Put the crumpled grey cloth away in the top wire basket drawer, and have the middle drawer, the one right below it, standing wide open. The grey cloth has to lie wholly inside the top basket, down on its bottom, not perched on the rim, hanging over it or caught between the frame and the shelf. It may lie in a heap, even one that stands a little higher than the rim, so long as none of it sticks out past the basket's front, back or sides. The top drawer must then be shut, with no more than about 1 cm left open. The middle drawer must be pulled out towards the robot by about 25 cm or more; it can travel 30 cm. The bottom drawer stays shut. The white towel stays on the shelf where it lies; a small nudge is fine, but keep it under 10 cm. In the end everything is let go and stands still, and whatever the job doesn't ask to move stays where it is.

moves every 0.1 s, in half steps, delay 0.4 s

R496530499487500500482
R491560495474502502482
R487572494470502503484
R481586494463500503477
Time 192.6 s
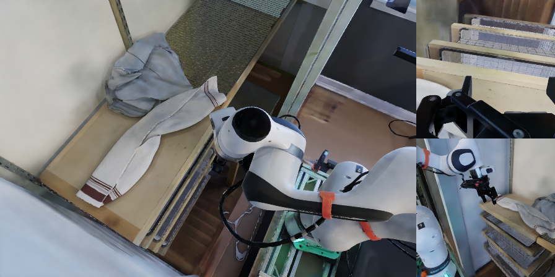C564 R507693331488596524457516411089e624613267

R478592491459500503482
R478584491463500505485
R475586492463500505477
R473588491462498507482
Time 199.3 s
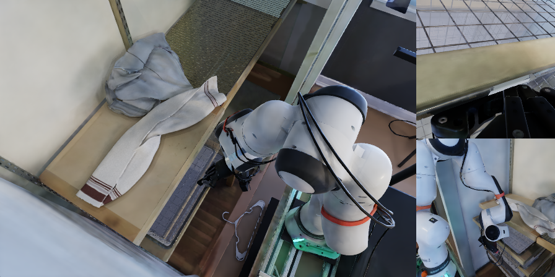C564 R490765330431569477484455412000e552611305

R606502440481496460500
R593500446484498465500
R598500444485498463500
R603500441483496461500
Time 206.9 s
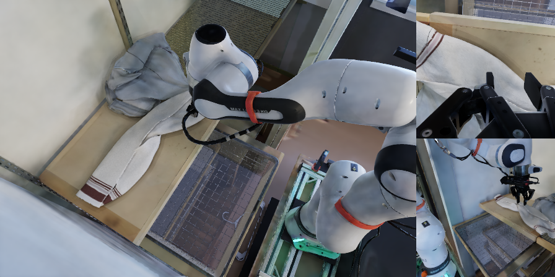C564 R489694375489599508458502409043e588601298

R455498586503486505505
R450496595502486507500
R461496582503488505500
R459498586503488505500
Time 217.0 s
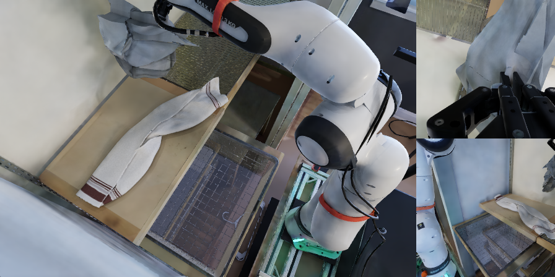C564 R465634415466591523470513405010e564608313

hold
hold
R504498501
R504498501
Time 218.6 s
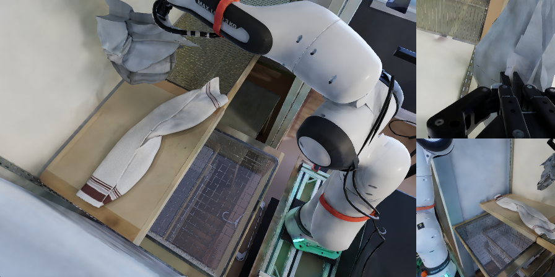C564 R465633415466591524469513406010e564608313

hold
hold
hold
hold
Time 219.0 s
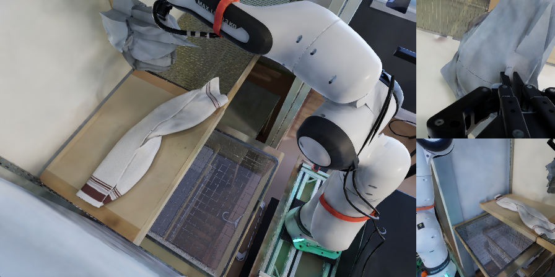C564 R465633415466591524469513406010e564608313

hold
hold
hold
hold
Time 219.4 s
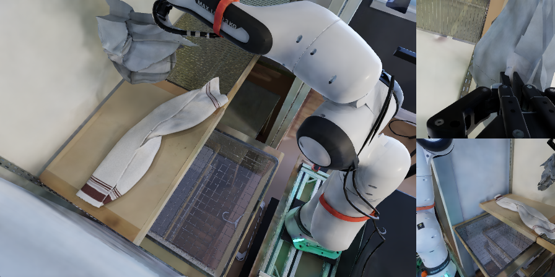C564 R465633415466591524469513406010e564608313

hold
R514500475497502497491
R528500448496504494491
R541500421492504493491
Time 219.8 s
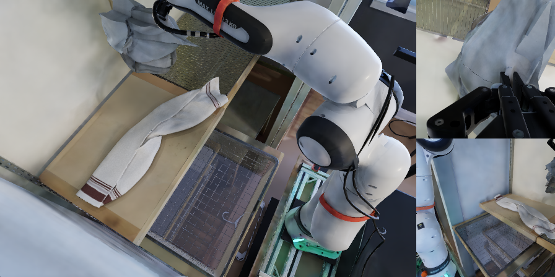C564 R465633415466591524469513406010e565608313

R539500420492502493491
R548502411490502492491
R553504408489504490491
R558508401489506488491
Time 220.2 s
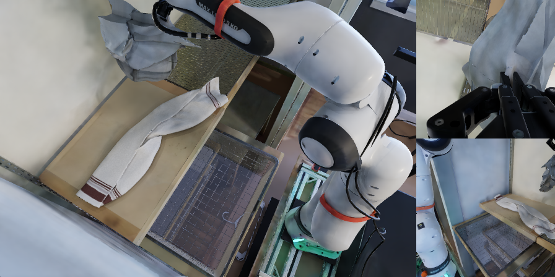C564 R467633413467591524467513406010e566607312

R549508415490504491491
R550506413490504491491
R553508410489504490491
R556508405489506488491
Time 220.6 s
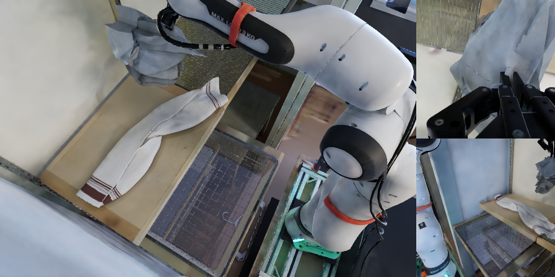C564 R472632402470593522466511407010e573604306

R548506419490504491491
R548504417491504489491
R551504416491506489491
R555506409491506489491
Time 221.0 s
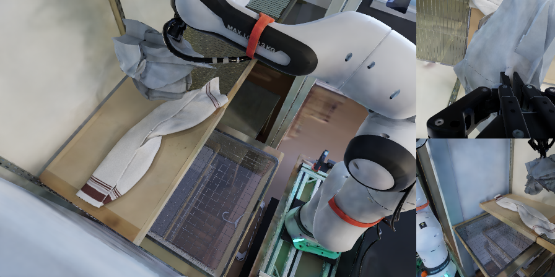C564 R478633391475595519464508407010e580602301

R546504423492504491491
R550504419492504491491
R555504417491506489491
R557504409490506486491
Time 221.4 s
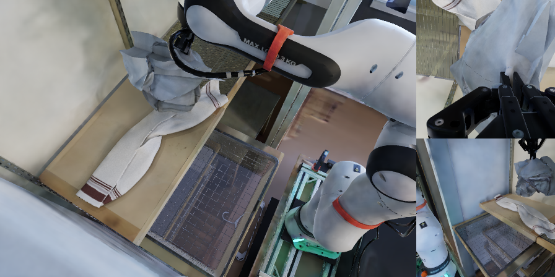C564 R484633380479597515461506408010e587601297

R548502423493506489491
R548502423493504489491
R551504420493506489491
R556506413491506489491
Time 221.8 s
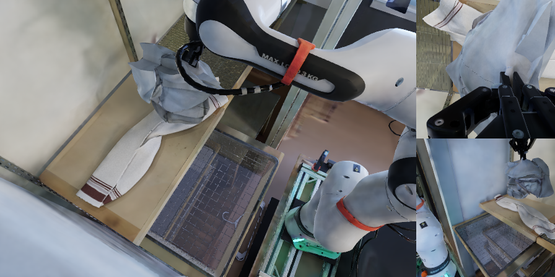C564 R490633369483598512459505409010e594601293

R547504427493506489491
R548508425493504489491
R549512421491504489491
R554518412491506489491
